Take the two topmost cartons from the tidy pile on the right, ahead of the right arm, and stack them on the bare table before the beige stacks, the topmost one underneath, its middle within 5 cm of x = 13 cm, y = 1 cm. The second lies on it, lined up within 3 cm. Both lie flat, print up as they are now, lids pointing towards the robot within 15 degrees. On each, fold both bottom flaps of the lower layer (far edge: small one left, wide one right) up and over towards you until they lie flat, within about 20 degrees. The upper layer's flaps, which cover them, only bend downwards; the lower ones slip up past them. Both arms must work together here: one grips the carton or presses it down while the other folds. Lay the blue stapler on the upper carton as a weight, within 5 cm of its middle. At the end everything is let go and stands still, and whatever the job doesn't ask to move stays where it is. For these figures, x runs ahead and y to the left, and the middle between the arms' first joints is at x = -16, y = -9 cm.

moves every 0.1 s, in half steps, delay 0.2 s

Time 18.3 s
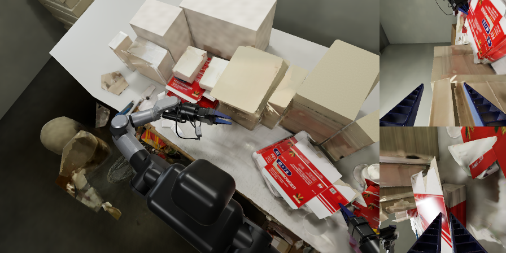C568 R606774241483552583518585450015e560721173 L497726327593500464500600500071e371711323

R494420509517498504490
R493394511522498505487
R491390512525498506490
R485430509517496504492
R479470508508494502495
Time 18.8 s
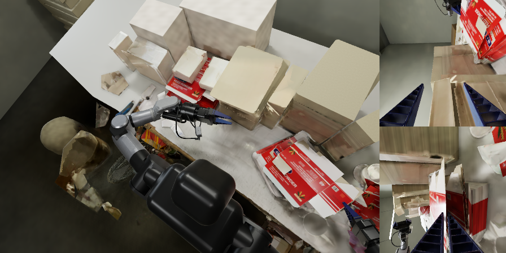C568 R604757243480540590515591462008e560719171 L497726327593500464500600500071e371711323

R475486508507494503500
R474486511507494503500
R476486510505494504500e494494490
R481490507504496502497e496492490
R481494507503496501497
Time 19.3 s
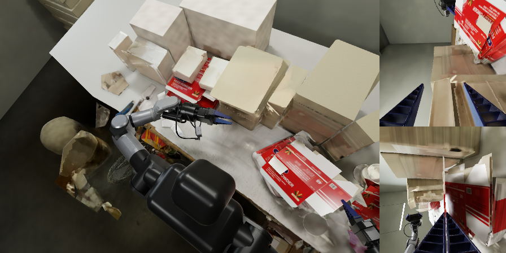C568 R599749246475531592514595471004e558719170 L497726327593500464500600500071e371711323

R476490507504494502497
R474488511505494504497
R474488511505494504497
R473488510504494502497
R473488510504494502497
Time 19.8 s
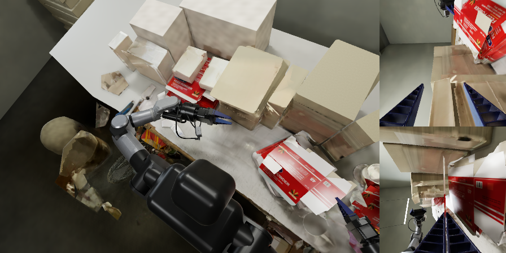C568 R593747248470528591512596475004e557719168 L497726327593500464500600500071e371711323

R477490509504494502497
R453470519509488506497
R424448530512482509497
R412440533515480509497e487496482
R412440533515480509497e490496487
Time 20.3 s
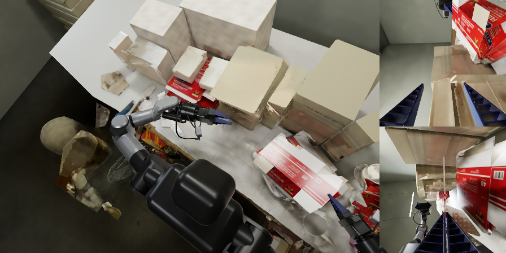C568 R584742252462521590510598481004e556720167 L497726327593500464500600500071e371711323

R411446531512478509497
R412444533512478509497
R412442533513480510497
R410440534515480509497
R446466519508486505497
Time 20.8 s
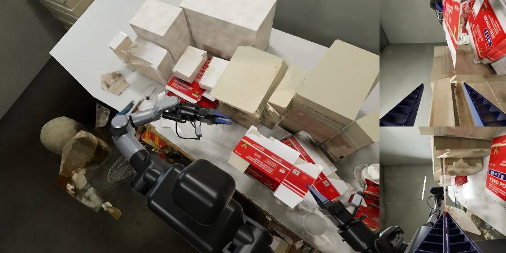C568 R562727260445506583503600495004e553721165 L497726327593500464500600500071e371711323

R482488504
hold
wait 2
L522504482
L544508464499498498500
L536510464
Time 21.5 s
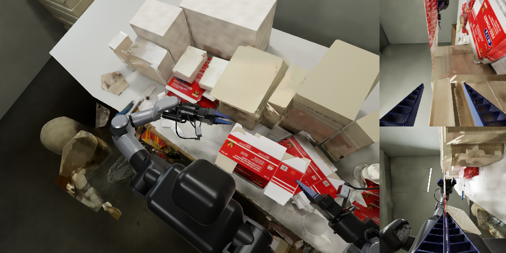C568 R553721264439500579500600500004e553722166 L498726327593500464500600500071e372712323

L520514479
L509524492
L504532495
L499534498
L498532497
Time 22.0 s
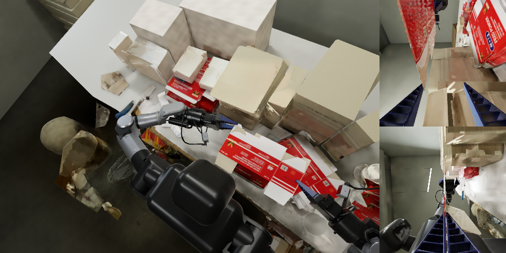C568 R553721264439500579500600500004e554722166 L504730321594499465501600500071e375717324

L494518487
L494506478
L501490471
L507480470
L503466470
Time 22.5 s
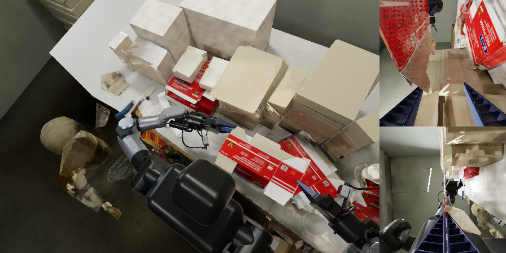C568 R553721264439500579500600500004e554722166 L503734318594499465501600500071e374720322

L497456472
L484460463
L475470455
L481486469
L483498473
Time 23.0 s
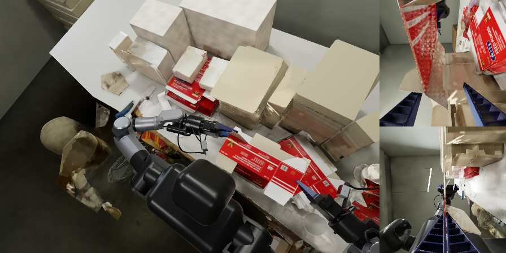C568 R553721264439500579500600500004e553722166 L502726310594499465501600500071e371716321

L481506472
L481506469
L486504478
L493496488501500502482
L495490496501500502482
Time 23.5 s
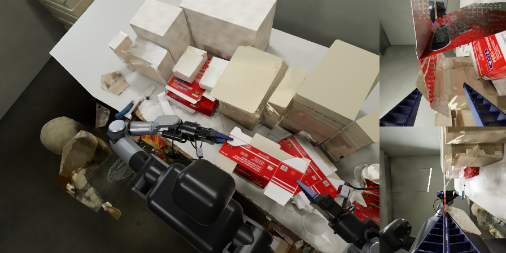C568 R553721264439500579500600500004e553722166 L498726303594499465501600500071e366714317

L496488498500500500472
L498488497500500500481
L499488498500500500472
L499488498500500500481
L498488497500500500472
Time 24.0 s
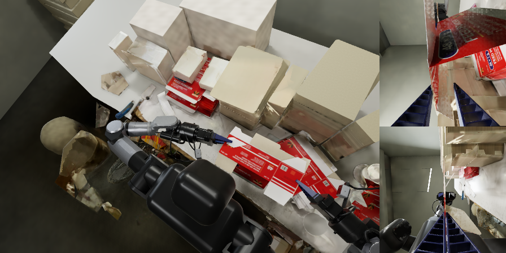C568 R553721264439500579500600500004e554722166 L497724301594500465500600500032e364712317

L498488497500500500481
L499492498498500501494
hold
hold
hold
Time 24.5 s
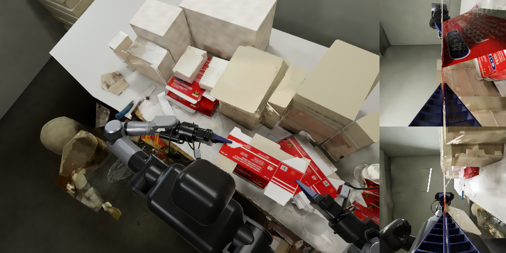C568 R553721264439501579500600499004e554722166 L496721301594500465500600500005e364710317

hold
hold
R500500500500500500520
R500500500500500500520
R500500500500500500514
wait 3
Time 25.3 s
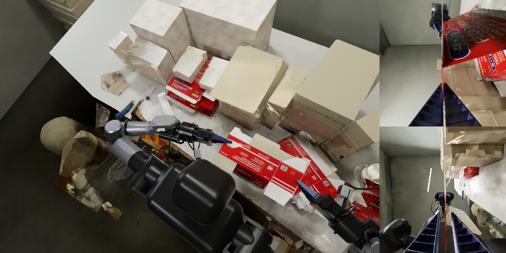C568 R553721264439500579500600500022e554722166 L496721301594500465500600500005e364710317

hold
R505496511500496500519
R508492521500490500519
R508490525500486500511
R508494521500490500500
R510494520500492500513
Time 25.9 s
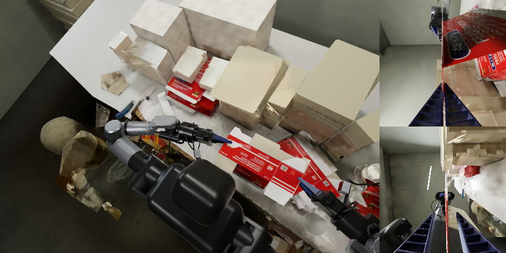C568 R554720266435501576500600500040e557722170 L496721301594500465500600499005e364710317

R514494522500492500513
R515492524500492500508
R513492520500494500500
R515494521500498500508
R518496522500500500508
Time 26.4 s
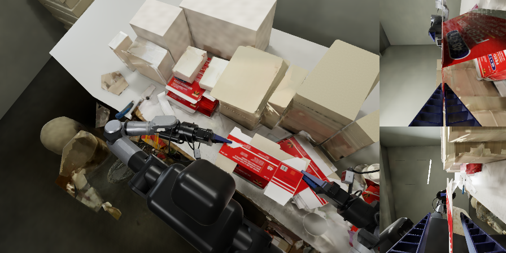C568 R557718272430500571500600500053e564720179 L496721301594500465500600500005e364710317

R518496522500500500505
R517496520
R517496520500500500508
R518496522498500501507
R518496522
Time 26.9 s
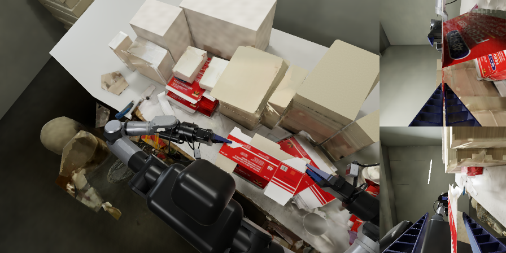C568 R561716277429500571500600500062e568720186 L496721301594500465500600500005e364710317

R514496519
R511484514
R509472511
R497464499
R485464488
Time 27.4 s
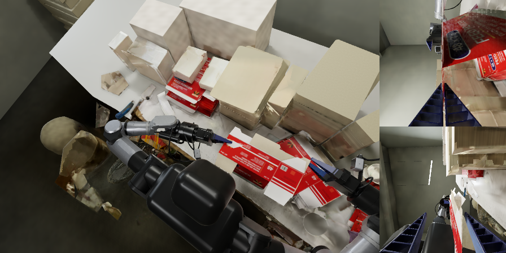C568 R565713282429500571500600500067e570719192 L496721301594500465500600500005e364710317

R480476482
R479488480
R480492479
R482492483
R483494480
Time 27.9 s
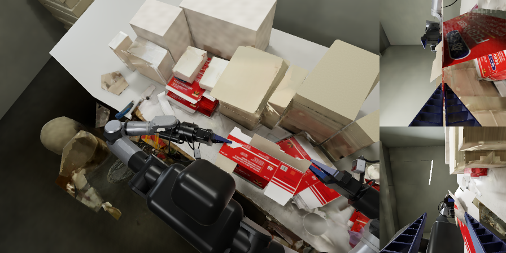C568 R561706278430500571500600500067e569716187 L496721301594500465500600499005e364710317

R481498477
R483498475
R485498479e488514484
R484502477e486520485
R483508475
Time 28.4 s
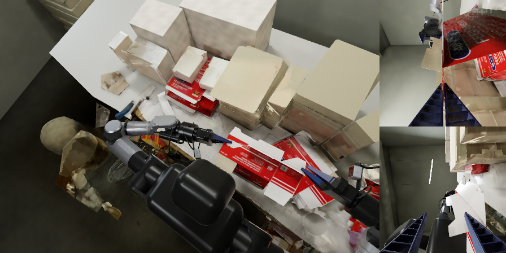C568 R557705273430500571500600499067e566716181 L496721301594500465500600499005e364710317

R484510474
R486510478
R491506477
R496502474
R499500475
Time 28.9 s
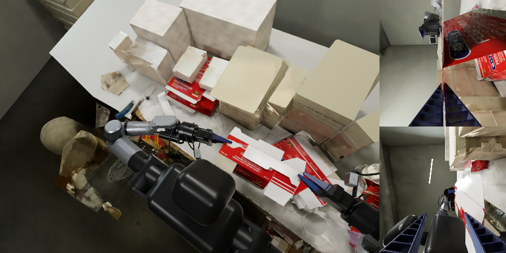C568 R554707268430500571500600499067e563719176 L496721301594500465500600499005e364710317

R498500478
R521478469
R545456458
R536468475e513486513
R515490493e505502509
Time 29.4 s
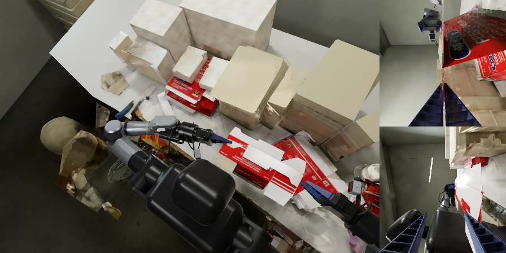C568 R556704260429500570499600499067e562718173 L496721301594500465500600499005e364710317

hold
hold
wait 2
L477520509502500503496
L454538517503500505496
L445548525504498507496
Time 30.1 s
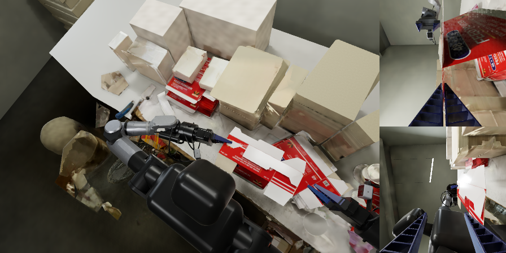C568 R559701258429500571500600500067e563716174 L495721301593500465500600500005e363710316

L466530516
L467532515501500506496
L454540517503502505496
L445548525504500507496
L464532515
